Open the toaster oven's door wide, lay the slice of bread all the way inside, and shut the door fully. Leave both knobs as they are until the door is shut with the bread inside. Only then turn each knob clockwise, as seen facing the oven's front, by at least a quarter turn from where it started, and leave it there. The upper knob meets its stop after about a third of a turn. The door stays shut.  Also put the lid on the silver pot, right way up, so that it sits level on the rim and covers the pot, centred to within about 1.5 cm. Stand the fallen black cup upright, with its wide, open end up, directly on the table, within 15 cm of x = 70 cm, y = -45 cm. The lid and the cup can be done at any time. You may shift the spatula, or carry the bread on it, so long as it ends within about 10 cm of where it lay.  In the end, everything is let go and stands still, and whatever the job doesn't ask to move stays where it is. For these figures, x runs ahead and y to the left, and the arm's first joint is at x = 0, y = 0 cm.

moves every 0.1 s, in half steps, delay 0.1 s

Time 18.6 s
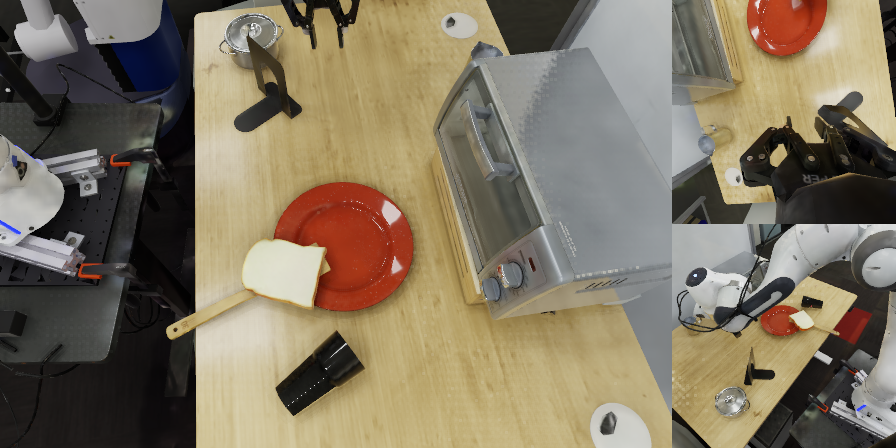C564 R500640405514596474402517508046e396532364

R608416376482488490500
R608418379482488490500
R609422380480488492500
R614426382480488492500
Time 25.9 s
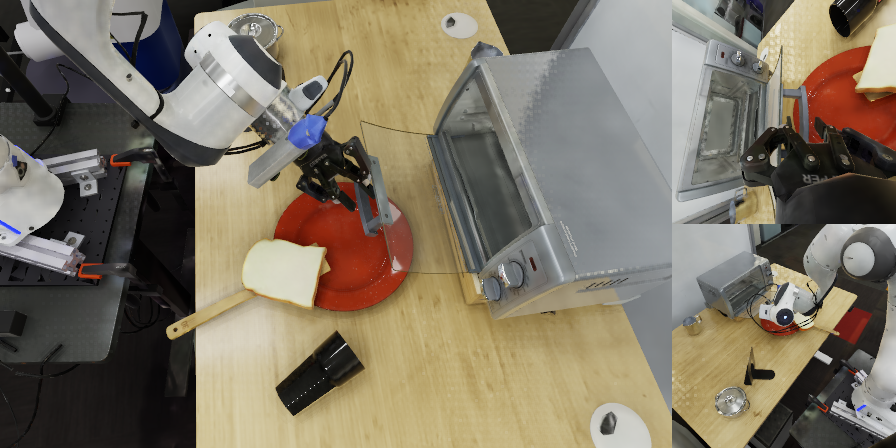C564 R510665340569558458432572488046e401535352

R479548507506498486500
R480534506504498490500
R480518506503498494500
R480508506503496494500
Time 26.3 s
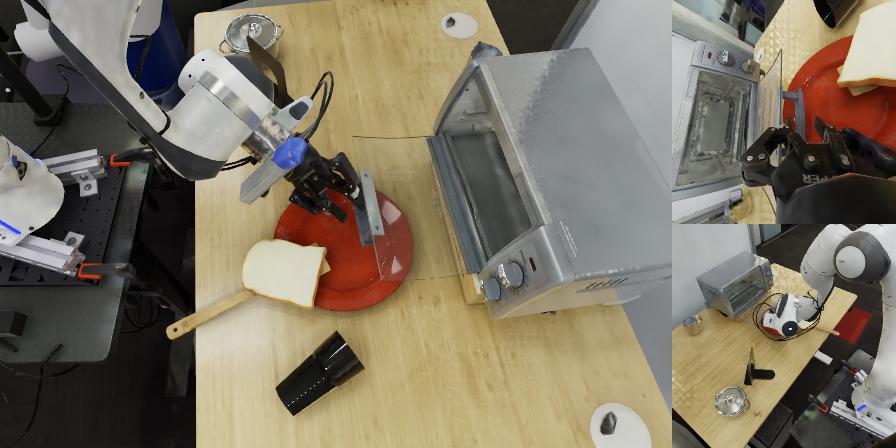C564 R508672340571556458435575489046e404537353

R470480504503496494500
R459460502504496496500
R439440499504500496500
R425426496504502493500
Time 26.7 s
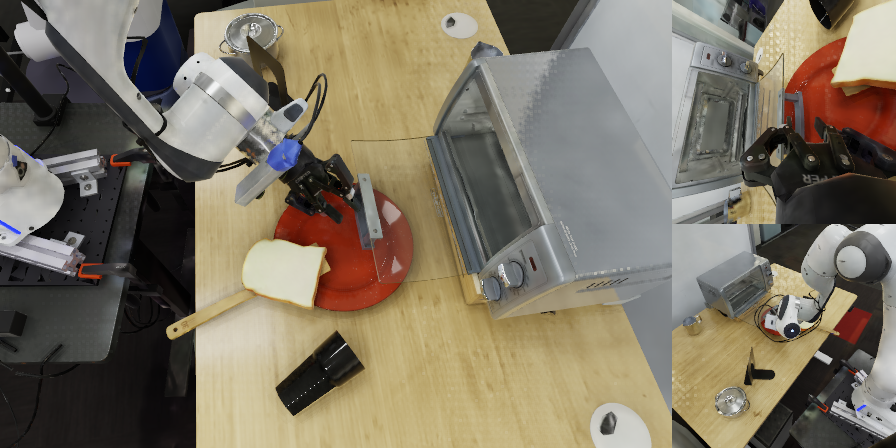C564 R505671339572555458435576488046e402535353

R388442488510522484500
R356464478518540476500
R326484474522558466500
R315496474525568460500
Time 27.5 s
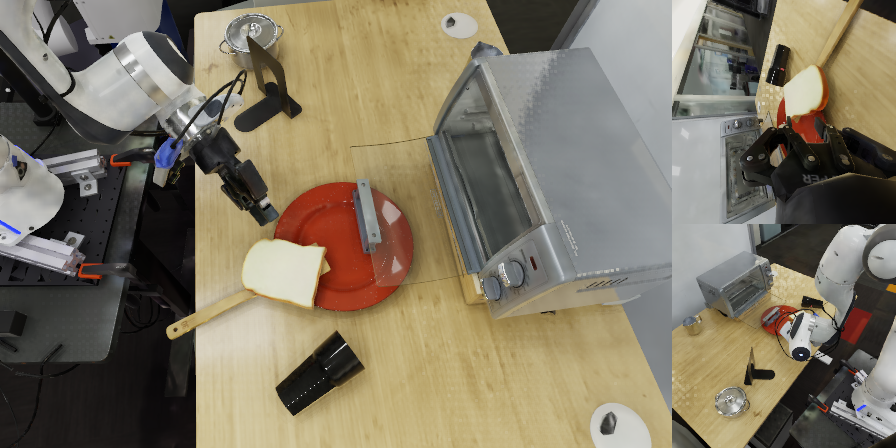C564 R466667332557546432464589529046e390528358

R457546481510518484500
R482560485506510491500
R493556490504504496500
R501550496
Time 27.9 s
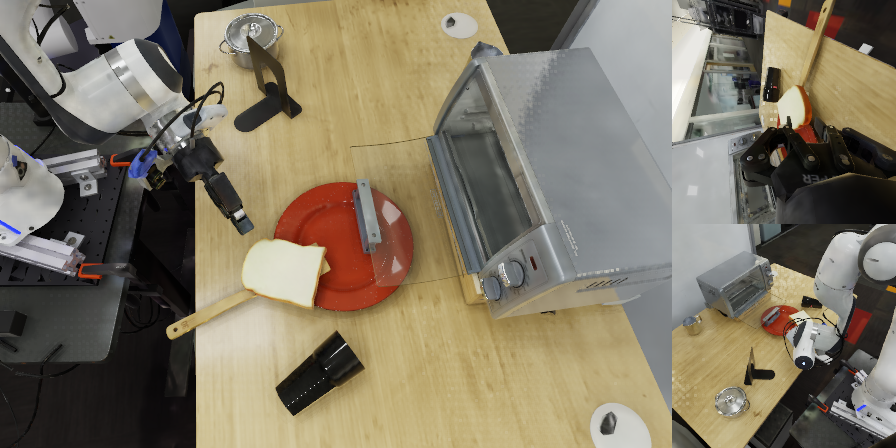C564 R461671330554544429471590534046e392529359

R506534500
R507522501
R507514501
R507510501
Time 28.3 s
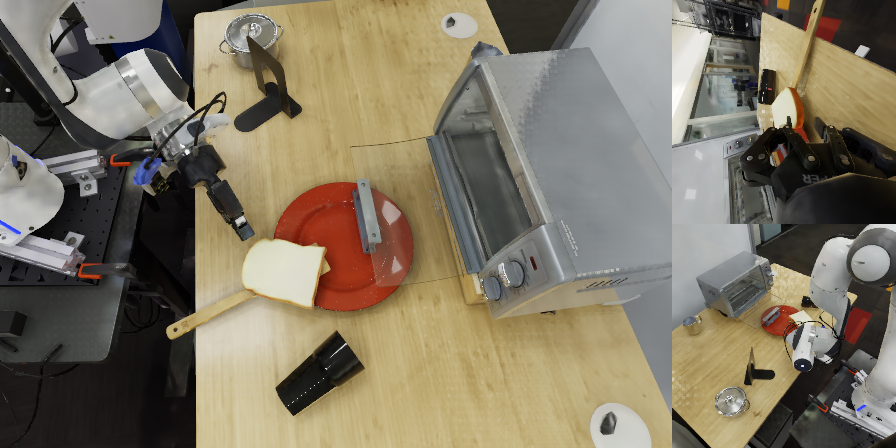C564 R461676329553545428471589534046e397532359

R504508501
R503508500
R500506500
R499504501
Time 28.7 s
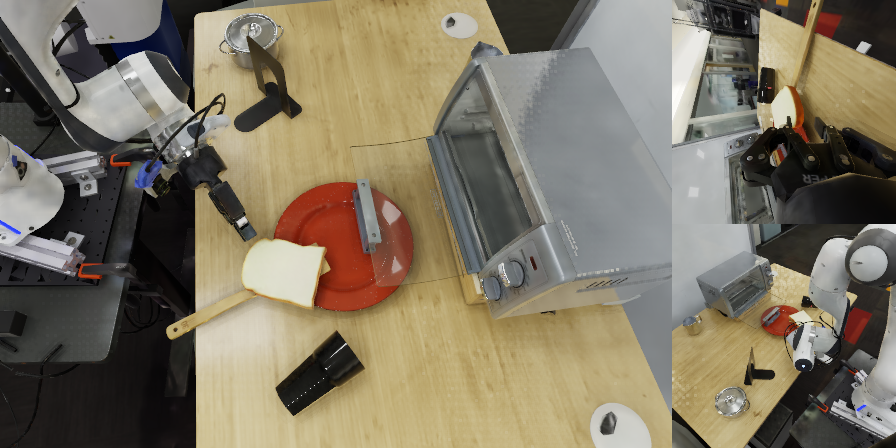C564 R462676329555544429472590535046e397532359

hold
hold
hold
hold
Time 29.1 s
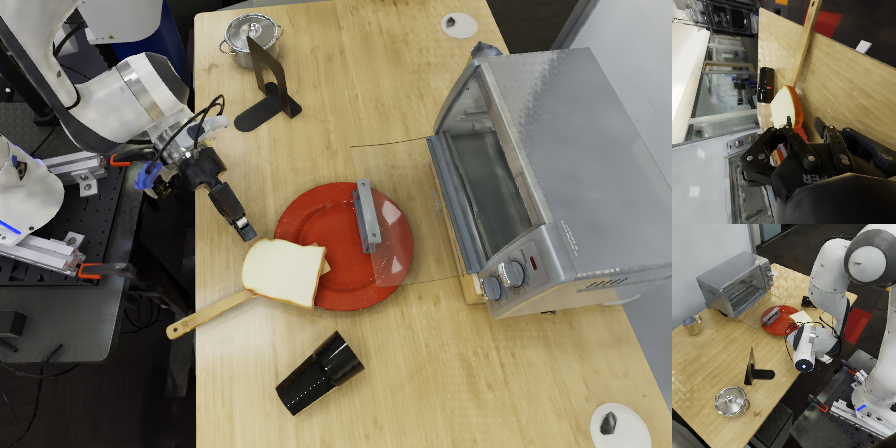C564 R462677329555545430472590535046e398533359

hold
hold
R501502496500502500516
R506504491500502500516
R514508483500502500512
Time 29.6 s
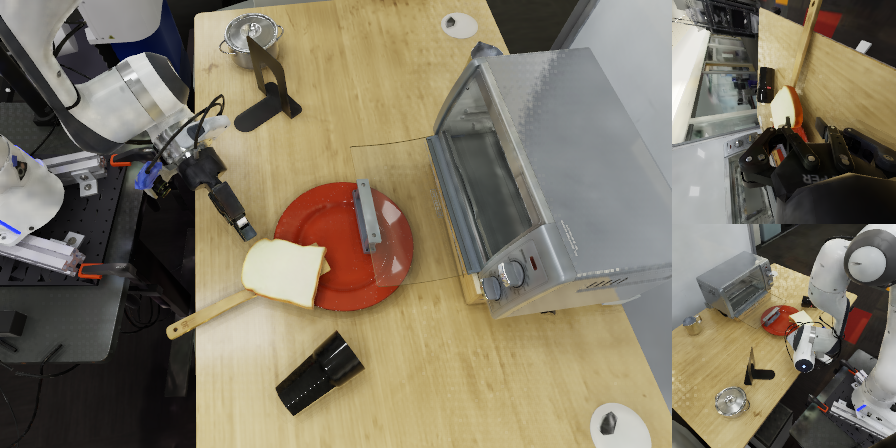C564 R462677329555544429472590535053e398533359

R522512477
R525512472
R527512470
R525512469
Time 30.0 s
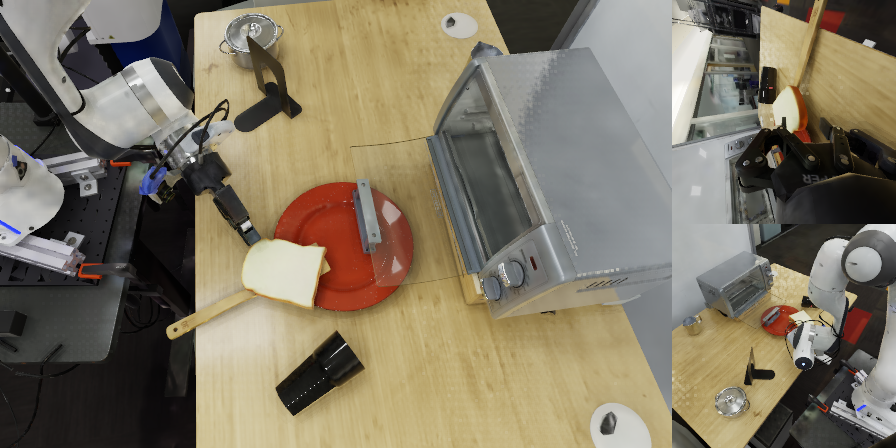C564 R465677326556543429473590534061e399534358

R525512469
R522512469
R522510469
R521510473
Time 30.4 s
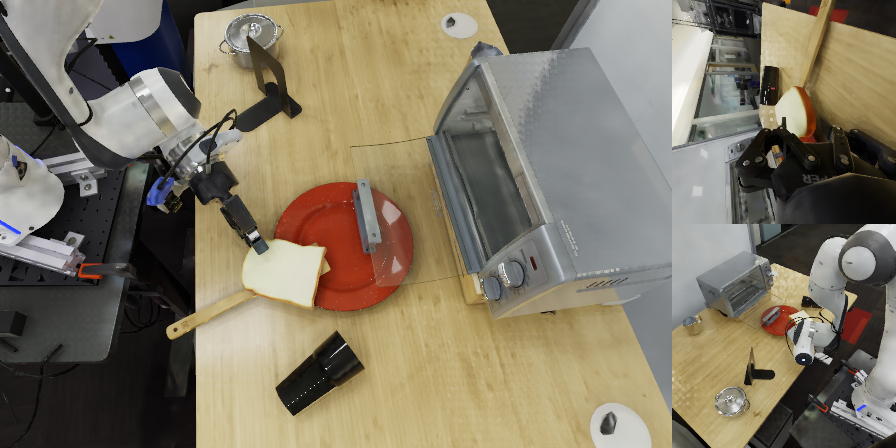C564 R468677322556543429474590534061e401534356

R518510476
R514510483
R510510487
R507508493
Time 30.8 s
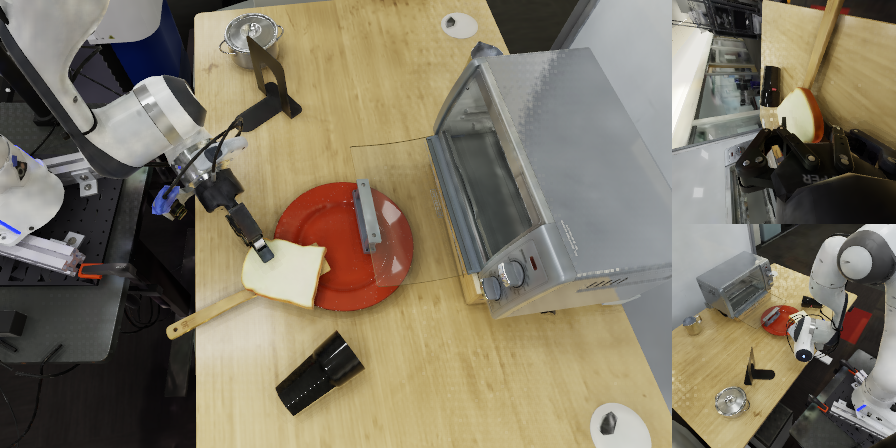C564 R470677319556543429475590534061e402535355

R504508496
R503502497500498503500
R501498499496498501500
R499486499487500493500
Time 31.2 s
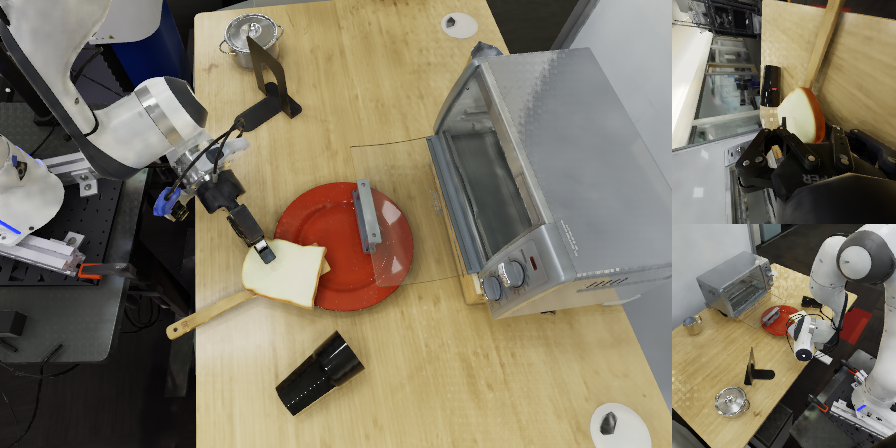C564 R471677318556543429475590534061e402535355

R496476501479500487500
R493472507476500485500
R487474513477500483500
R485480510482502487500
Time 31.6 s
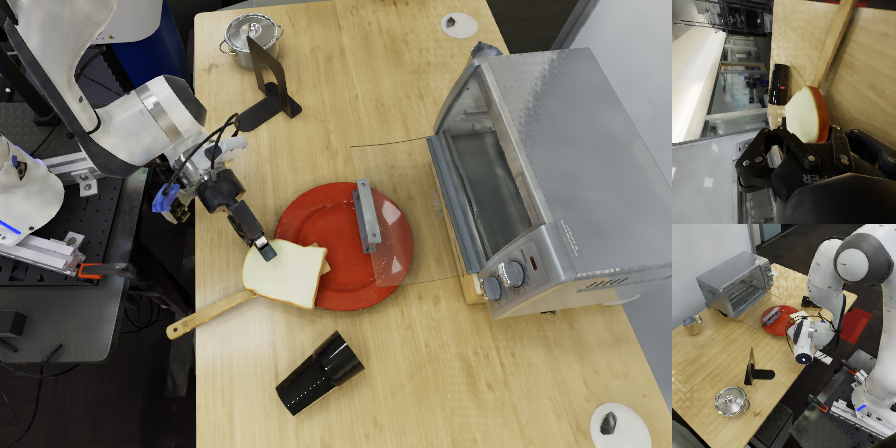C564 R472674318559533426480594526061e403537357

R483484506486504489500
R484488502491506494500
R486492500494506497500
R486492500496506499500
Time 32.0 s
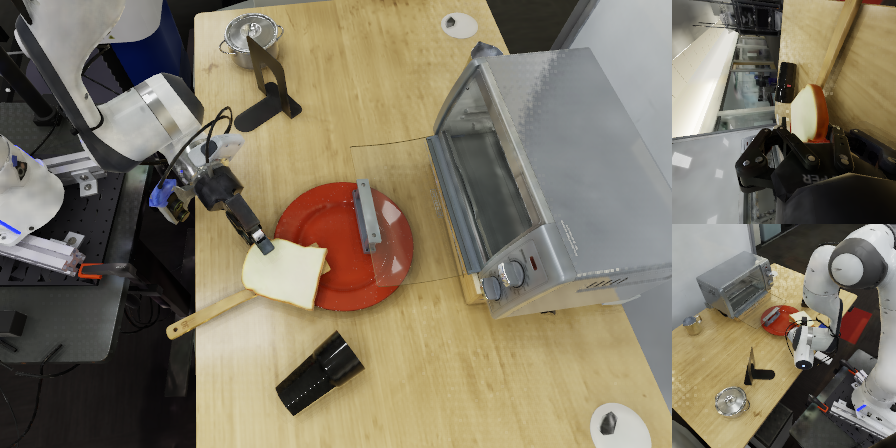C564 R472672319561526425484597520061e405538359

R487492499496506499500
R486494500496506499500
R487496502
R492498500
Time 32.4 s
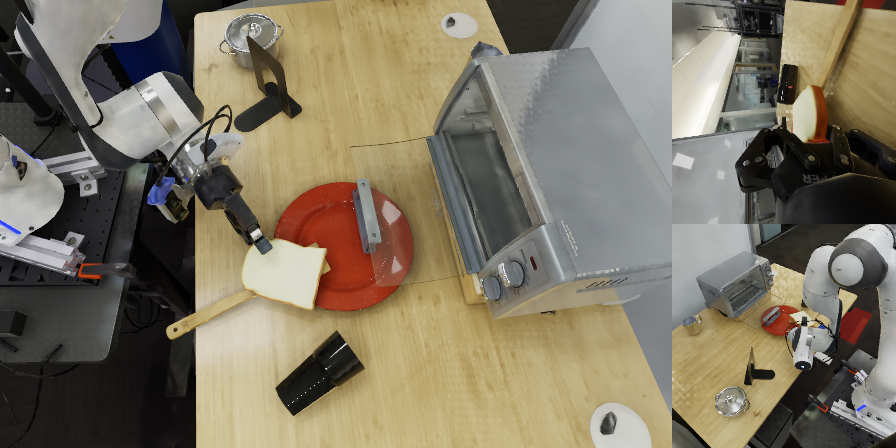C564 R471672319560524424485597520061e405538359

R496500499
hold
hold
hold
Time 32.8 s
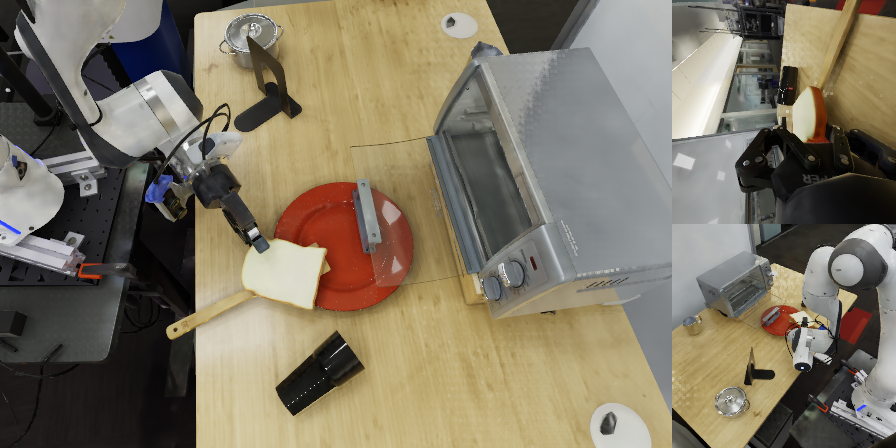C564 R470672319560524423486597519061e405539359

R501500499501500501460
R501500499501500501460
R501500499501500501460
R501500499501500501460
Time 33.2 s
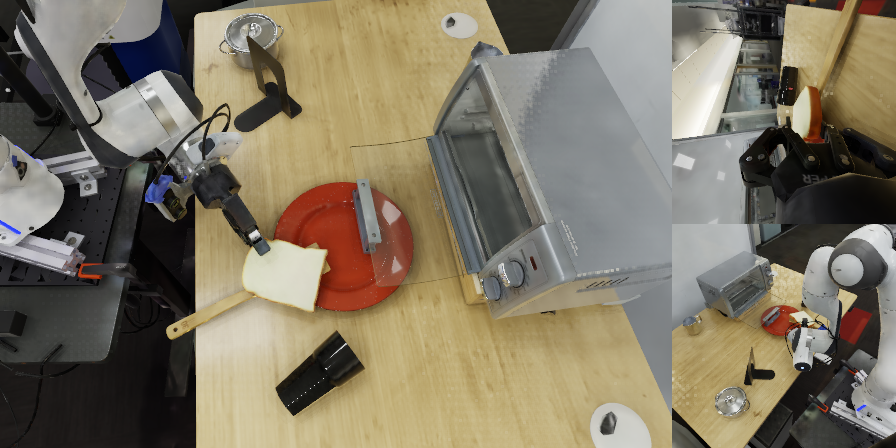C564 R470672319559524423486597519043e405539359

R500500500501500501462
R501500501501498501471
R501500501501498501481
R501500501501498501490
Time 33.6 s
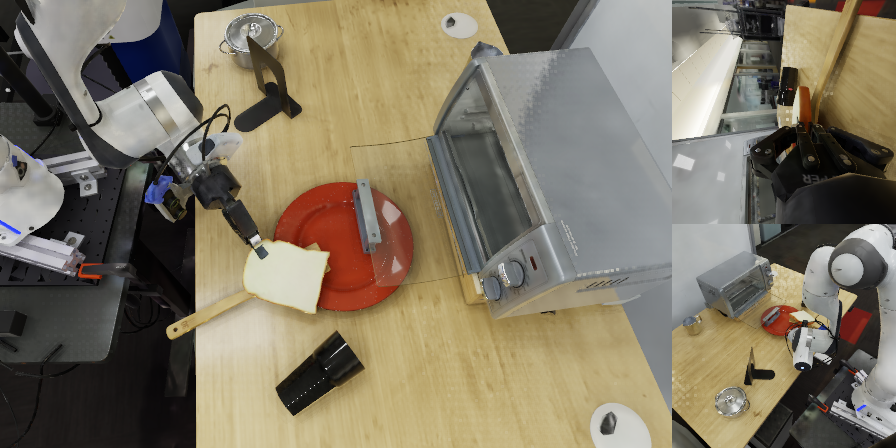C564 R470672319559524423486597519009e406539359

R501500501501498501491
R501500501501498501491
R501500501500498500491
hold
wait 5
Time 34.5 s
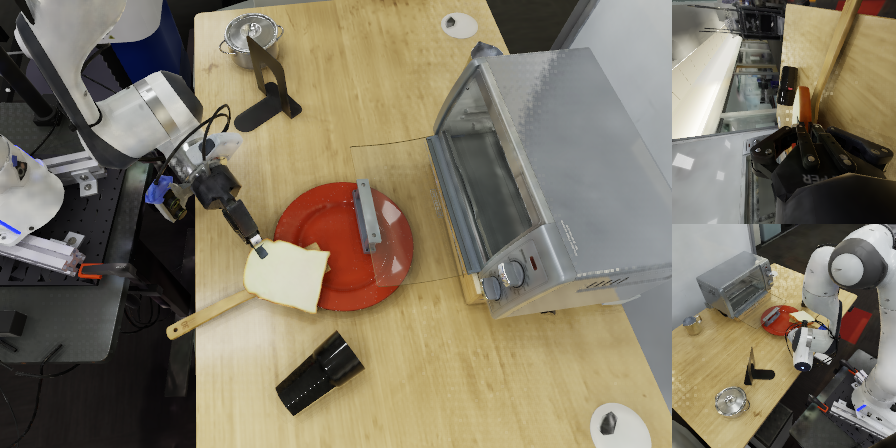C564 R470672319560524423485597519009e405539359

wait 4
R500484500
R501470499
R503442500
R506420503
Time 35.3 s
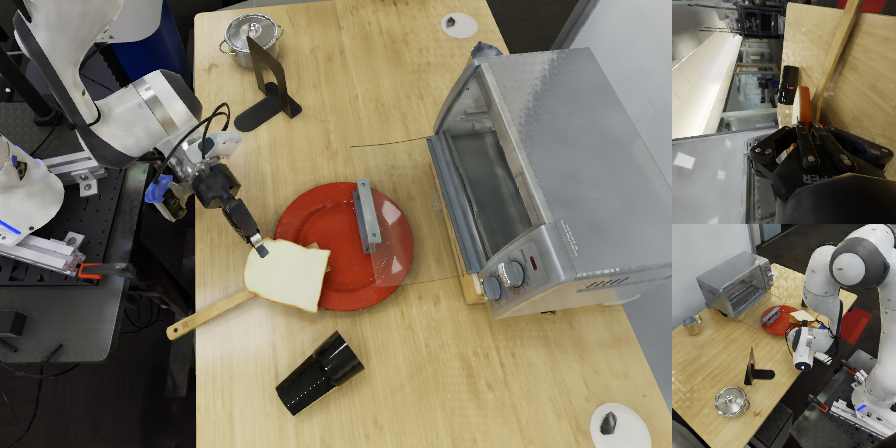C564 R470669319560524424486597519009e403536359

R535414518501492501491
R565416533501486501491
R598418552500478500491
R622422561499472501491
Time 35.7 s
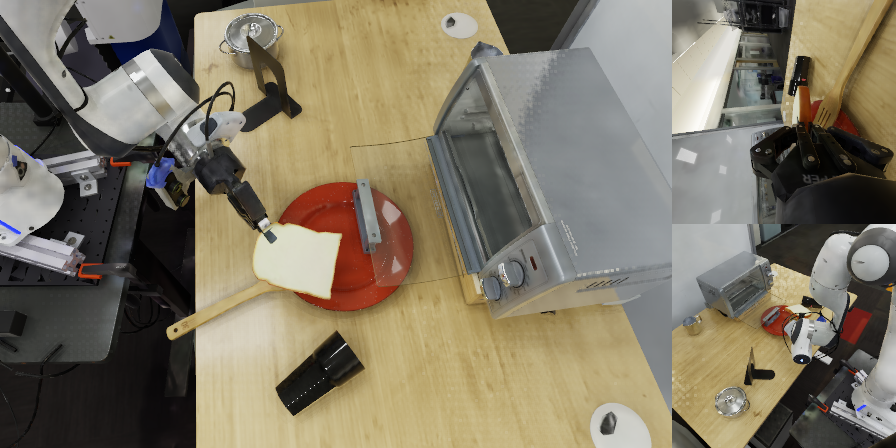C564 R477659322564524427485597519009e395531358

R639438567497468500491
R649452571497468500491
R655476571499468501491
R660494574499468501491
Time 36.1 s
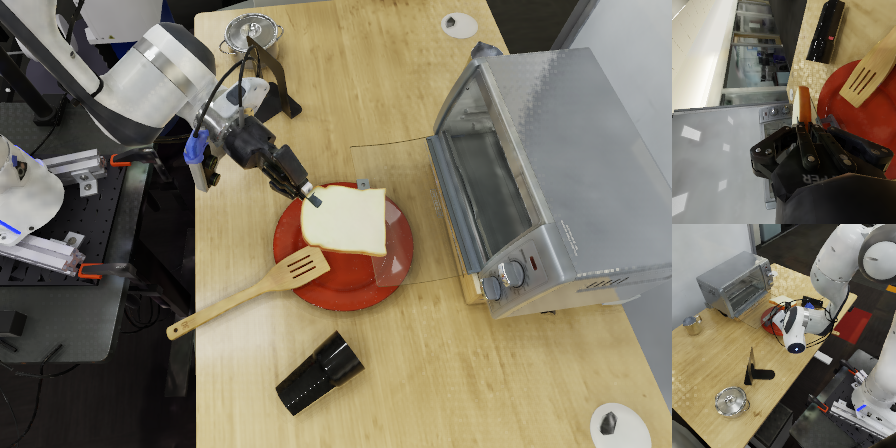C564 R496648333576523439483597515009e391528358

R665514570499470501491
R666530562500474503491
R650538547500484503491
R635540532501492501491
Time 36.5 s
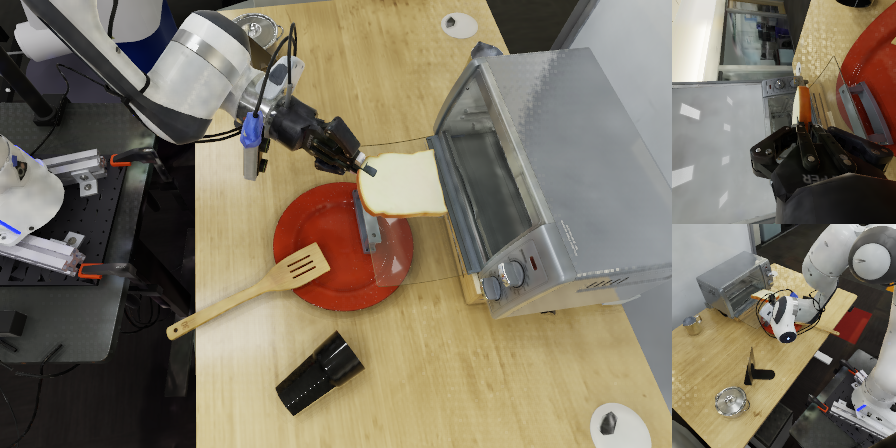C564 R517643343585522452481598511009e396532357

R605540522
R579538516
R552534512
R535530510
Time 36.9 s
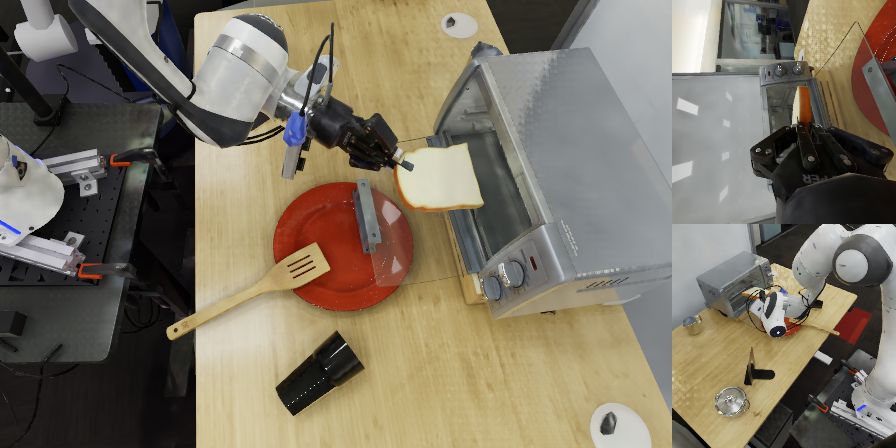C564 R530645346586521454481598510009e404537357

R523528508
R517526508
R516526507
R514524506
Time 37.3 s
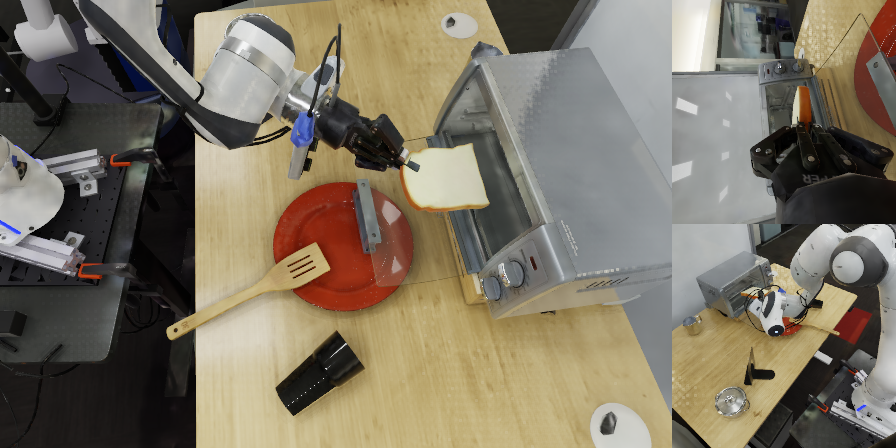C564 R532646346586522454481598510009e406539357

R513522507
R510516504
R504510504
R501502504
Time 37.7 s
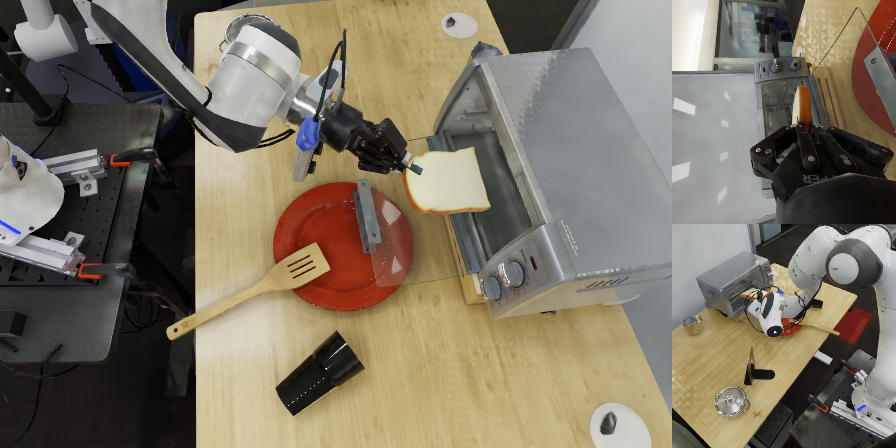C564 R533649346586523454480597511009e408540357

R499498504
R497494503
R496496501
R496496499
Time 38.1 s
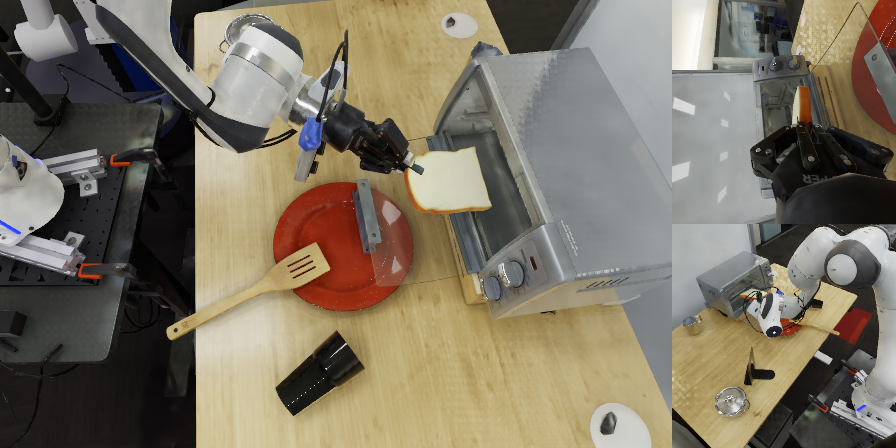C564 R534649347586523455480597511009e408541357

R494496497
R494496497
R504496499
R516496501
R541498507500502503491
R564502512
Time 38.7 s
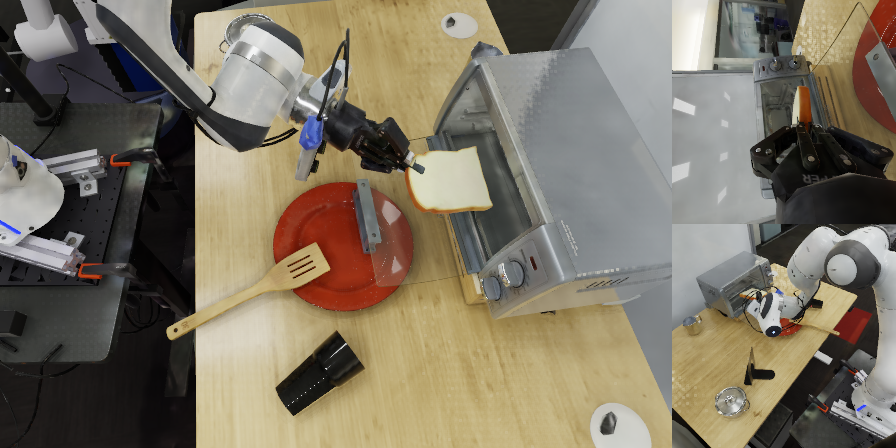C564 R535648347586523454480597511009e409541357

R585508516
R598516518
R602522516503500503491
R605526516
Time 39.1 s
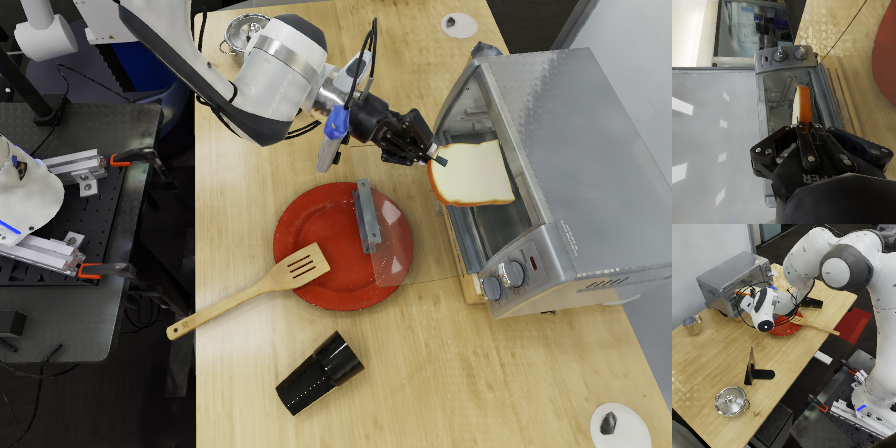C564 R546646349586523454479597511009e413546357

R596528513503502506491
R588530511504502507491
R575532509506500508491
R567534509507500510491
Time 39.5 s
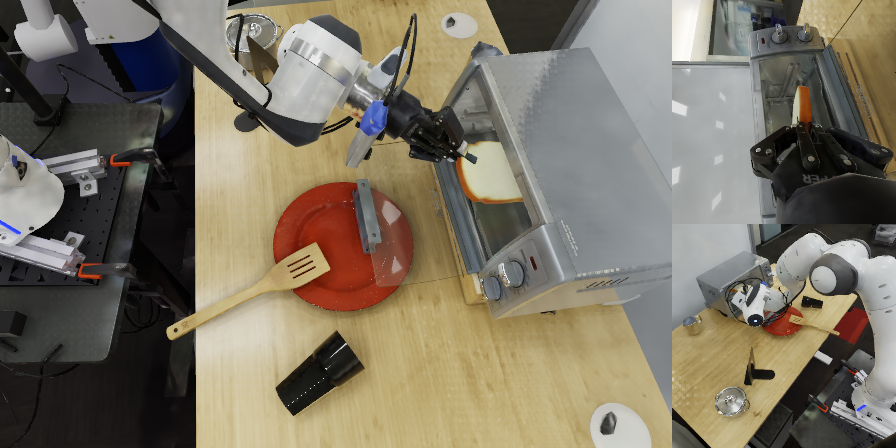C564 R557648351585526454477597512009e418553357

R555532504507500510491
R548530500506500508491
R537526497504500507491
R530524496503502506491
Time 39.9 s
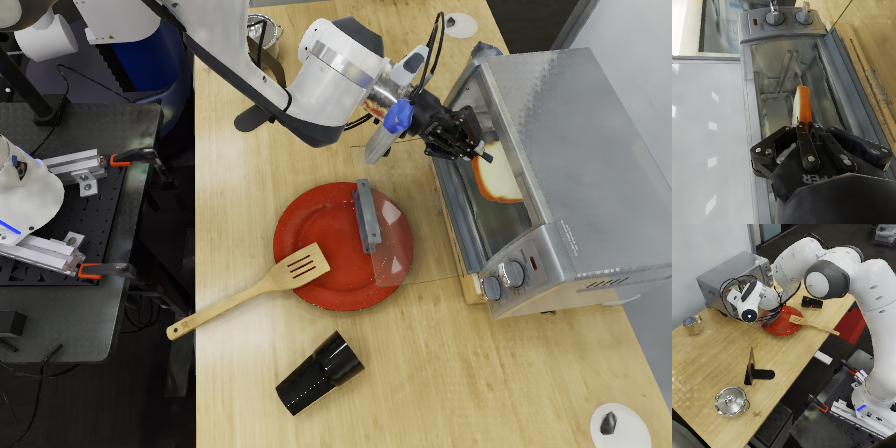C564 R564650353584531455473595514009e422558357

R520520494
R513518496
R510518496
R506518494
